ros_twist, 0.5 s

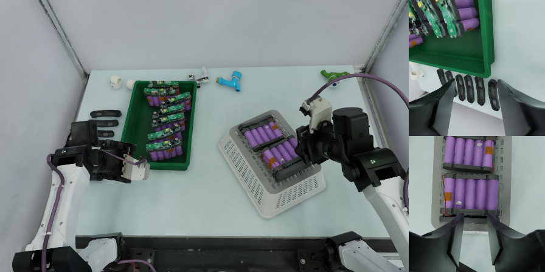R 249 -211 238, 68 38 -63, 49 -87 0, 31. L 259 296 162, 43 -39 -82, -84 15 -51, 56. Camera -177 4 963, 54 6 -84, 2 -100 -6

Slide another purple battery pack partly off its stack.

right_twist: {linear: {x: 0.000, y: 0.000, z: 0.000}, angular: {x: 0.00, y: 0.00, z: 0.00}}
right_gripper: {position: 0.030}
left_twist: {linear: {x: -0.035, y: -0.261, z: 0.065}, angular: {x: -0.43, y: -0.87, z: -0.26}}
left_gripper: {position: 0.056}
